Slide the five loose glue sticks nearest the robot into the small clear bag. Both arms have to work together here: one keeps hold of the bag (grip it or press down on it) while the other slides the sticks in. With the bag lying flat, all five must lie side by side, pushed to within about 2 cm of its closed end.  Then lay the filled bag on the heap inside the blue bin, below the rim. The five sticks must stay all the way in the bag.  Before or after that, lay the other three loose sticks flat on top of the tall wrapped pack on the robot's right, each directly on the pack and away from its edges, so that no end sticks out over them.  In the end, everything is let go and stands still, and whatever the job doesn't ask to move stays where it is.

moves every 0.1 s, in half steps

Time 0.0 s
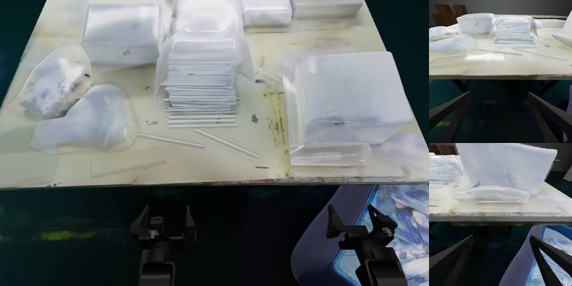C564 R592660285502536593600497499099e603671169 L474660284500536593600499500100e464672167

R499486502 L499488502497506503500
R502472505 L496476505493510506500
R500446511 L491446512496516511500
R500422517506500500500 L489420517496522516500
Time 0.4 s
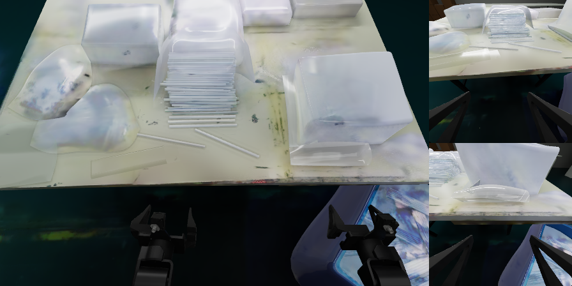C564 R592658285501540592600497500099e603671172 L476658283508545589600502491100e459670172

R487410527507496498500 L480414529492530521500
R477412532505492498500 L475418537489536524500
R441438548496472494488 L455442555484542530500
R413464558487456489488 L446476567476548534500
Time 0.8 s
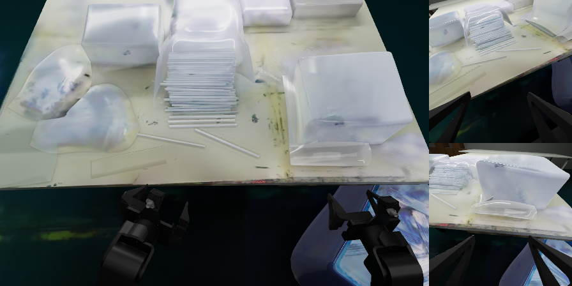C564 R583645291490543590599495514090e605669186 L475644289528557578589515457100e439659190

R407486569481452484484 L425510578468544537492
R405508574476452484491 L418520584467544534492
R402514576476454484485 L417522586466544532492
R403518574473454485490 L414524584464542533500e450352618
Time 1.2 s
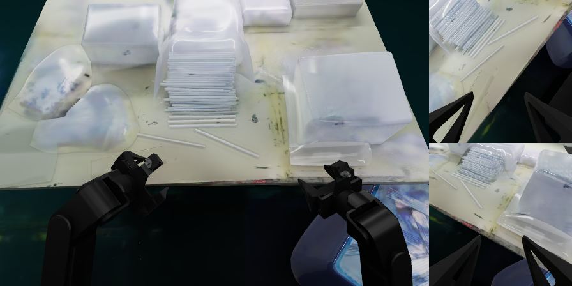C564 R562645303465558574586489549069e608661209 L466646303537578551559523423089e423636211

R403518574473454485485 L414522583464540533494e479346625
R404518576473454485491 L411524579464542533500
R398518574473454485485 L424534567466534526500
R392518574471454487490 L443544559467530524500e568368623
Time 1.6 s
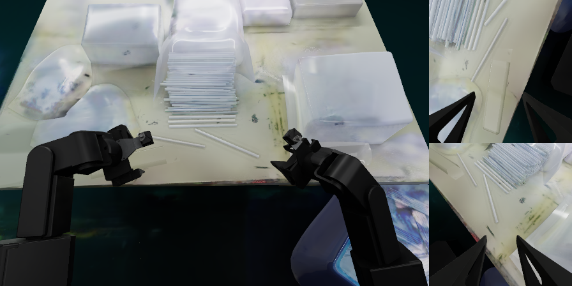C564 R542647316451572548562490578049e605645233 L454650315529591529531520407083e424613231

R393524566469454486485e448374623 L477554543469528514500e576376609
R407530563470456484491e435354616 L485554527472520511500
R439546547479476488495 L490526509482504502500
R450556534484494496500 L486510499492496505500
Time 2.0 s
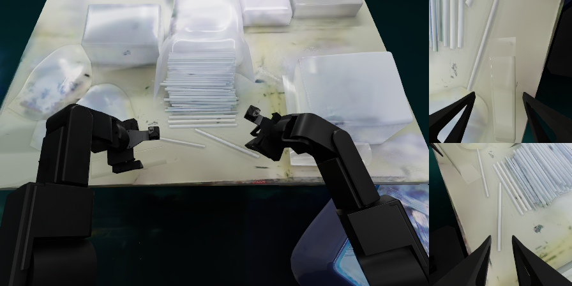C564 R526650327447580527542497591036e595625251 L453658320524596513517509402083e436595246

R463568518489500496500 L493504497
R474570507493500497500 L488506498
R490544505495502496500 L490504498
R494508504 L488504498
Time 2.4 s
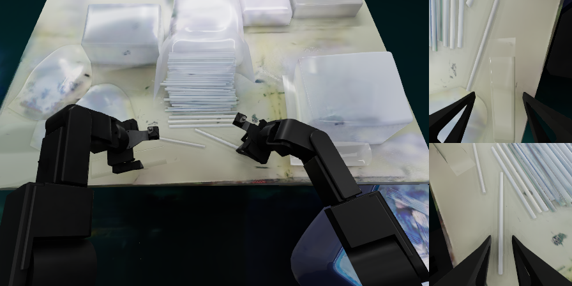C564 R523662328448582524542500591036e590622253 L452658320525596513518509402083e436595246

R492488505 L494502500e496490499
R492490505 Le496490499
R492492503 L487502495
R492492503 L491494501
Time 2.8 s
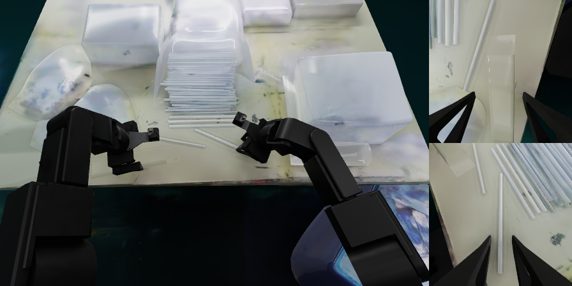C564 R523661328448582524542500591036e590622253 L452660320524596512519508402083e436595246

R493494502 L499494502
R496496500
L504496501
hold
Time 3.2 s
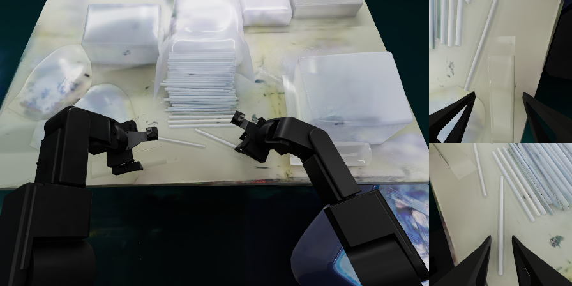C564 R522660328448582524541500591036e589622254 L452659320526596513519508402083e436595246

hold
hold
hold
R497514503 L501512498500498500495
R492526503 L503524497498496499495
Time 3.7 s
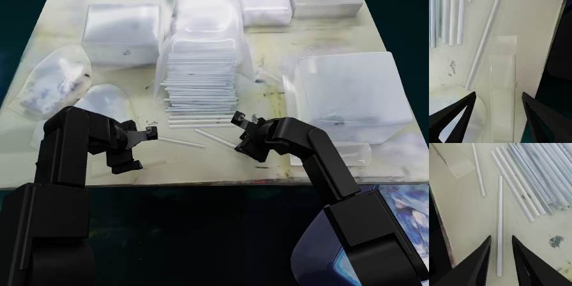C564 R522661329448582525542499591036e589621254 L452659320525596514520509402080e436595246

R494526498498502499495 L505534491496496499493
R495518496498502499495 L505542487496496500500
R497514497500500500493 L510544487494498498492
R498516495 L509536488496500499495e507502505
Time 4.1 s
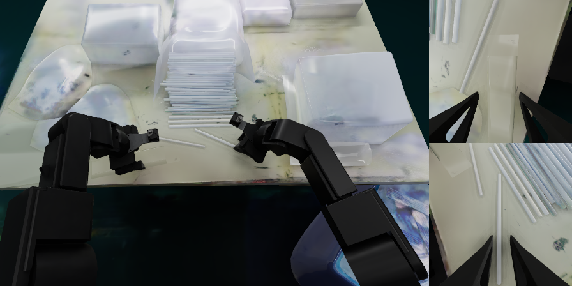C564 R521663330449582526543499590028e588621254 L453663320528595515523508403070e435598245

R498522493498498499493 L502522494497502503486
R498522495498498499495 L489518489495504509489
R500518494496500499476 L496500500499500504485
R498510493497500501478 L504500501500500500491
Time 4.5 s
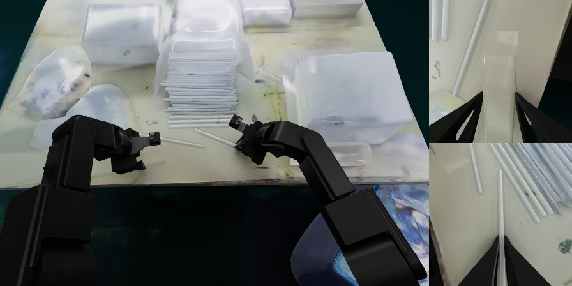C564 R521665329449582525542499591007e588621254 L452665319525596513522507403056e436596246

R498508495497500501492 L504502501500500500492
R500506496499500502495 L504502500500500500493
R500508496497500501495 L504502500500500500493
R501508496497500501495 L504502500
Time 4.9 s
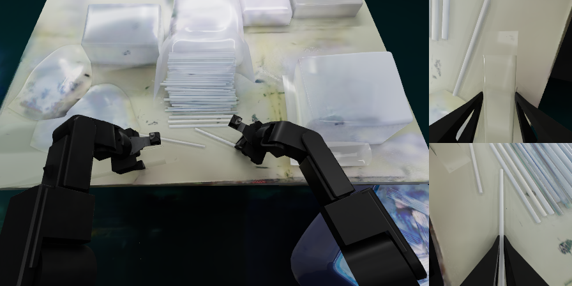C564 R521666329449582525542499591006e588621254 L452665319525596513522507403056e436596246

R501478498 L496500494
R500452496 L489494489
R485440483504488501495 L478488485
R468440472507476505495 L471492480500504500490
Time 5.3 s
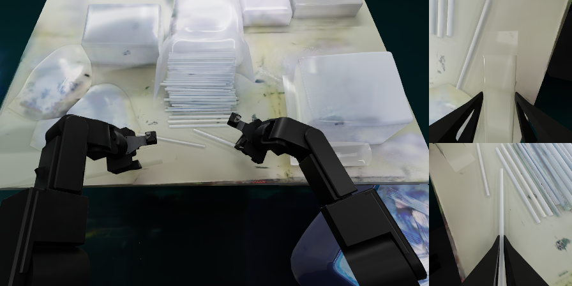C564 R520660326449584520538501592006e588621254 L450663318525596513522508403055e433596244

R456464453505464504495 L464502471498508499490e475486486
R447480438505454504495 L455508466497512503490
R437488430503450503495e479478511 L444502463496514505490
R436490432501452503495 L444488472500512504490
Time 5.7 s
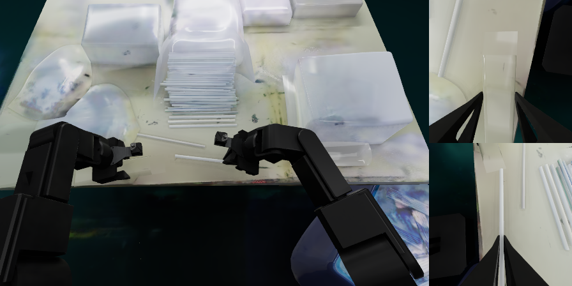C564 R510658313443582503507501600006e585620255 L442665311528595509516504401055e429593242

R463506462503470497495 L459492480500510504490
R481520484503488499495 L470500482500508504490
R500534494 L483506489
R501534496 L490506492
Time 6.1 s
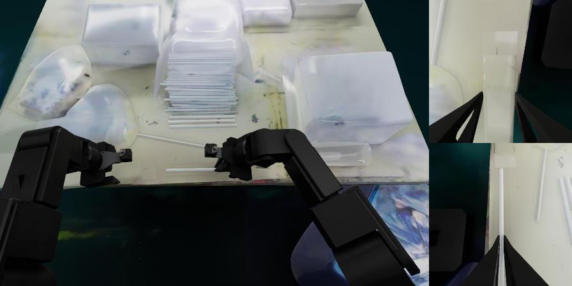C564 R506661310442582499497499600006e582617256 L437665308528596508512505401055e426591240

R501528498 L492506493501502503514e496488499
R501522496 L496504494499502502508e499484502
R500512496 L488500493497502507517
R497506497 L502500501499502502510
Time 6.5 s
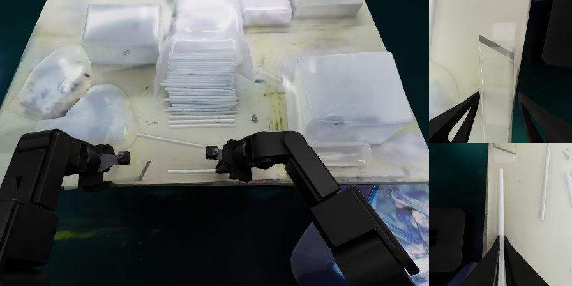C564 R506664310443582499497499600006e582617256 L436666307527596508512505401071e426589240

R497504497 L506498502501502498507
R498504495
R498502495 L501496503
R497500497 L503496503
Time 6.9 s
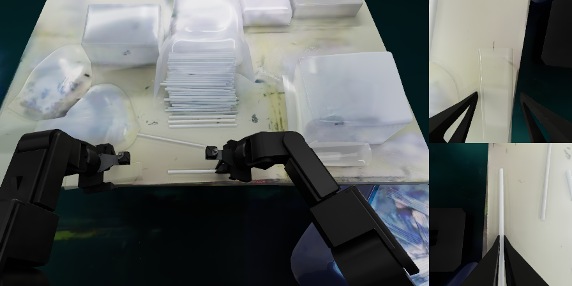C564 R506665310443582499497499600006e582617256 L436666307527596507512505401074e426589240

R497500497 L503478503
R497500497 L500464500
L507452505
L503448503
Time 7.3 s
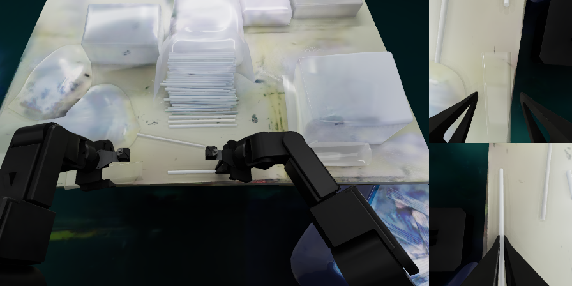C564 R506665309443582499497499600006e582617256 L436660307525597506510504401074e426587240

Re503492503 L497468501
Re503492503 L496488500e493486495
R507500505
R506494507 L493500495
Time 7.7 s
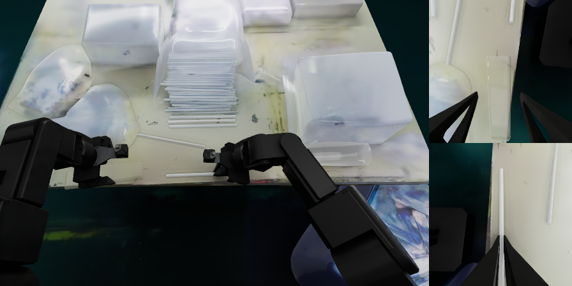C564 R505666308443582497495500600006e582617256 L437657308527596507511505401074e425585239

R506498507 L493500497
R505498504 L493500497
R505498504 L494500498
R503498503 L496500499
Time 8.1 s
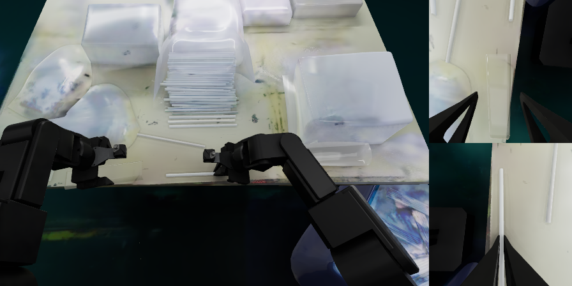C564 R505666308443582498496500600006e582617256 L436657307527596507511505401074e425585239

R503500503
R506500502
R504498501
R503498503
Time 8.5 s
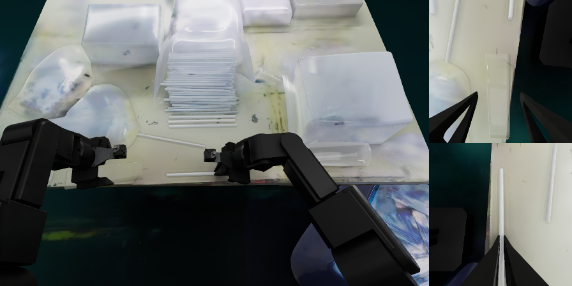C564 R505666308443582498496500600006e582617256 L436657307527596507511505401074e425585239

hold
hold
R500498500500500500514
R500498500500500500513
R499498502500500500511
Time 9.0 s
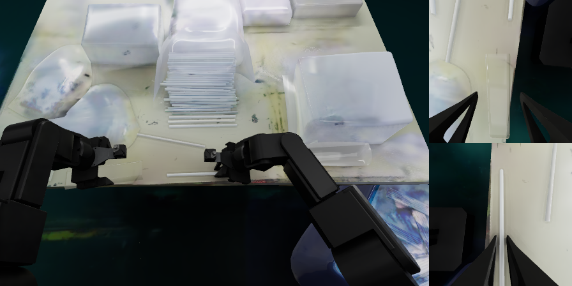C564 R505665308443582498496500600017e582617256 L436657307527596507511505401074e425584239

hold
hold
hold
R499502497
R503484497500500500508 L535488514
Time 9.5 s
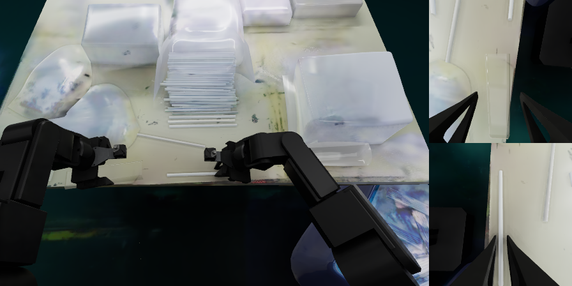C564 R506665309444583498496500600019e583616256 L436657307525597507511504401074e425585240

R510466497500500500508 L571474528
R526446493500500504507 L602472542503502497500
R544440487 L616482545504506500500
R564444478 L611496541506512507486e557492541
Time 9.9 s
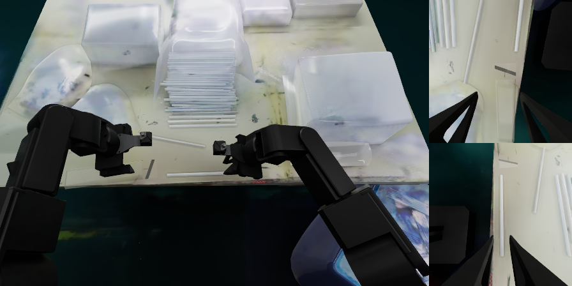C564 R513654308445583498497501600027e590618255 L452651315524597510510508401071e431585244

R575452467 L605506539507518509486e563486542
R584462462503506508515 L608504538508522518480
R591464460505514510515e626518459 L626500545511522515489
R599476450505516510525e635512450 L630500542511524511482
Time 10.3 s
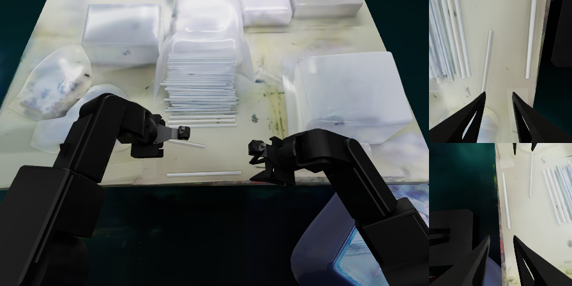C564 R531645302440580503506501600045e609624248 L471652323515598515497516401044e443583251

R610488448506514500518 L618504539512522513489
R579490447502510507520 L590516533507514509492
R561492453501508509512e583500451 L568528524502508505500e583496528
R545488466503506508513e569484465 L540540520
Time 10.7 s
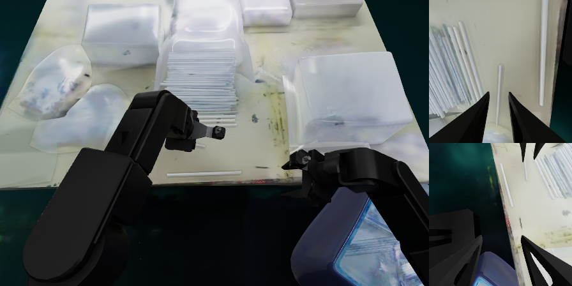C564 R547644295437577509516501599069e628624239 L488655329513597519486521403033e457582257

R549496474503504499507 L528546517
R517496483 L515532512
R497500486 L509522499
R492504488 L501514496
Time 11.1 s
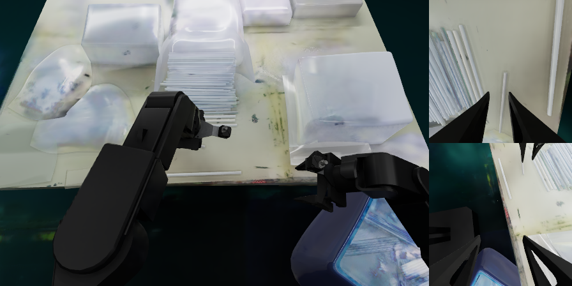C564 R553642294438578512518499598074e635622236 L490657331511597520486521403033e464582259

R492504488 L501514496
R492504488 L501514496
R492504488 L501514496
R495504492 L504514495
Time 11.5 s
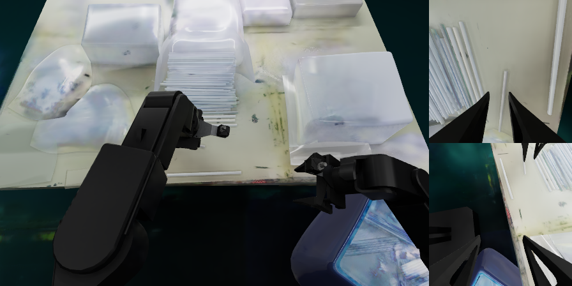C564 R552643293438578511517500598074e635622235 L489658331511597520487521403033e465583259

R495500496 L508514495
L508510495
L505504498
hold
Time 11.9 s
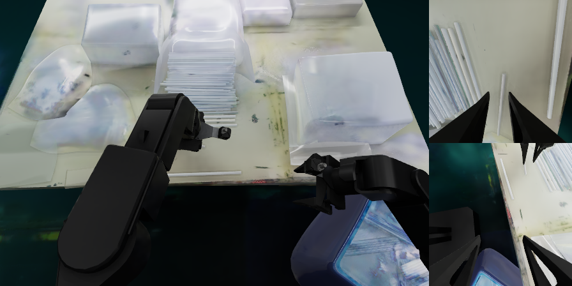C564 R552643293438577511517500598074e635622235 L490659331511598519487520403033e465584259

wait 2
L501514498
L498530495500504500500
L497534492
L497530492
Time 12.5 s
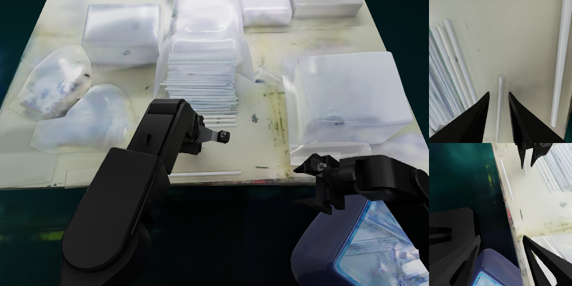C564 R552643293437577511517500599074e635623235 L490664330512598518486520403033e466585259

L501518498499500502493
L500512500499500502493
L496514500499500502493
L492518499
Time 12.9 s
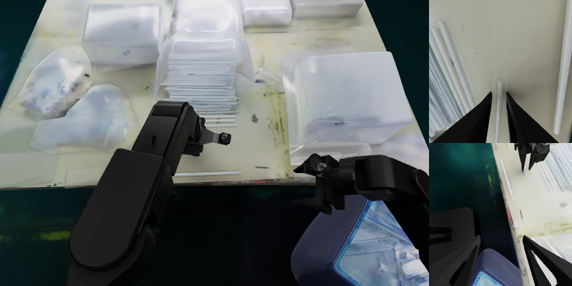C564 R552643293437577511517500599074e635623235 L491666330513598518485520403023e467586259

L492514499499498502476
L494510498499500502478
L494508498499500502492
L494506498501500503495
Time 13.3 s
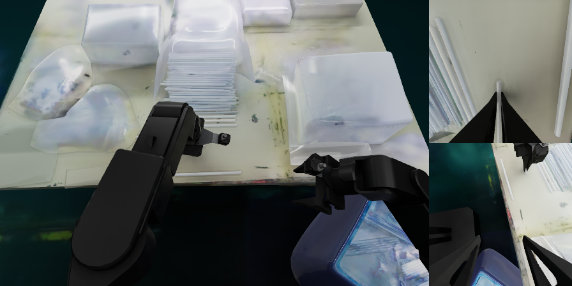C564 R552643293437577511517500599074e635623235 L491666330512598518486520403006e467587259

L494508498501500503495
L497508497498500499495
L508504495
L516498493
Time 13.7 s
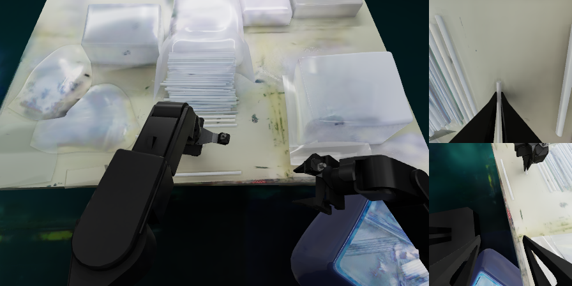C564 R552643293437577511517500599074e635623235 L490666331511598519486520403006e467587259

L530496488499498502495
L538498485500498500495
L551498479500496496495
L550498477500492496495
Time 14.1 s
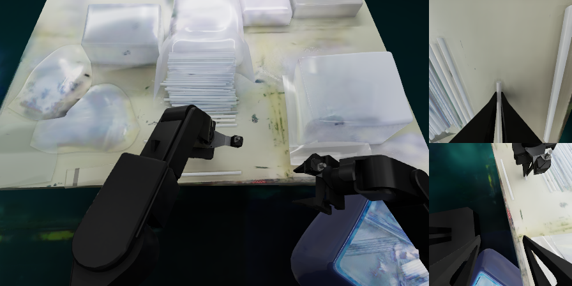C564 R552643293437577511517500599074e635623235 L499666328508598519490519402006e466590259

L543498478500492496495
L544498476499492497495
L548498476499492497495
L551498475500494496495
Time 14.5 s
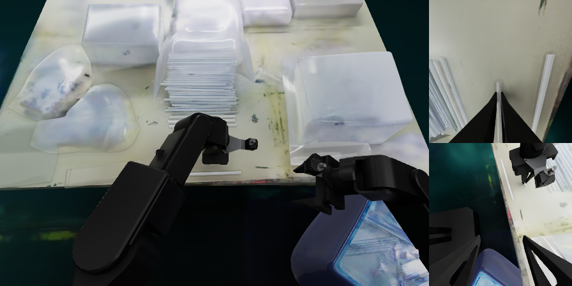C564 R552643293437577511517500599074e635623235 L507666324507598519498519402006e464595257

L551498475499494497495
L551498473499494497495
L534498483
L522498487
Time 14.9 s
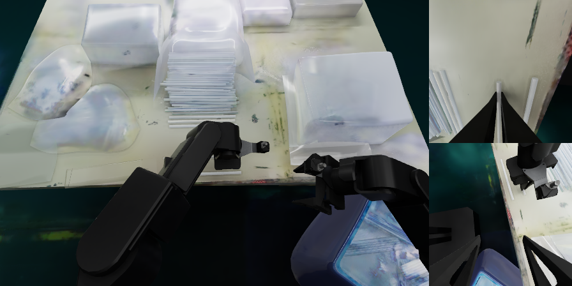C564 R552643293437577511517500599074e635623235 L513666321506598519503519402006e464599257

L508498495
L508498495
L507498494
L508498495
L506498496
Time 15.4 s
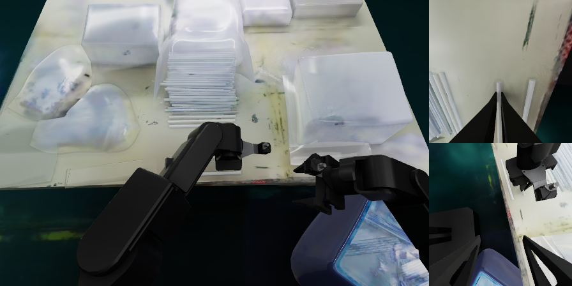C564 R552643293437577511517500599074e635623235 L514666320507598519502519402006e463599257

hold
hold
hold
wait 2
L497498501500498500515
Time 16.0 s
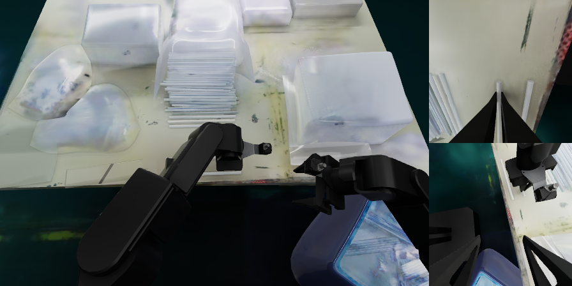C564 R552643293437577511517500599074e635623235 L515666320507598518502518402007e463599257

L497498501500500500515
L497500501500500500512
L495500502
L494500504
L495500502
L495500502
L496478505500500500510
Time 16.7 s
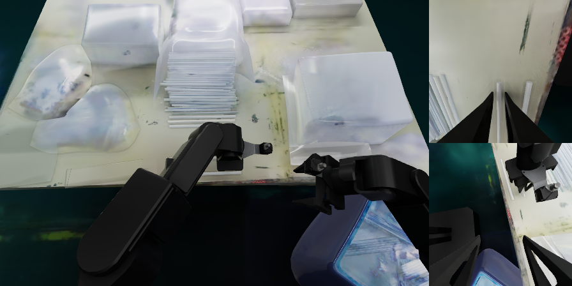C564 R552643293437577511517500599074e635623235 L515666320508598518502518402021e463599257

L495456507500500500510
L489448522508476490517
L480440541519452479512
L467452541520442471519
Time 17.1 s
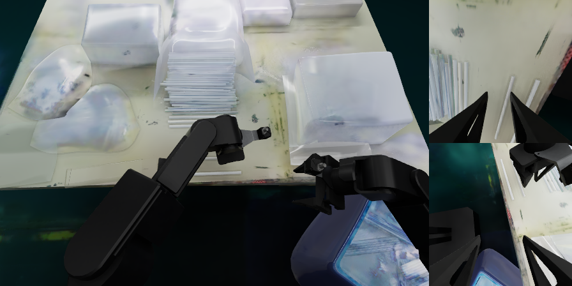C564 R552643293437577511517500599074e635623235 L513657326511595528527524407042e458600255

L463476535518438470514
L472490528516438470520
L475482531516438470514
L472472539521436469520
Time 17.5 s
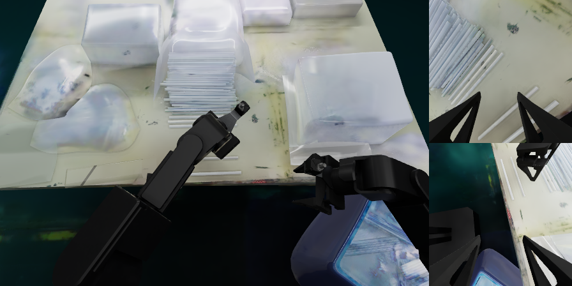C564 R552643293437577511517500599074e635623235 L506654334513588545573522435067e451609250

L469472542521436469513e501554481
L473486537518436470519e517556485
L484496537518434466514
L508502540513458477512
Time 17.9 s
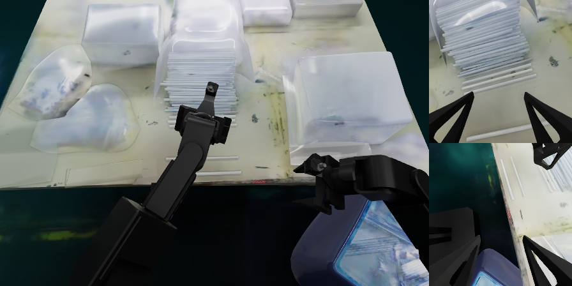C564 R552643293437577511517500599074e635623235 L499650343505578562597511479090e453618248

L507512543506476485505
L479524550504476491506
L468528554504476491500
L478522556504476491506
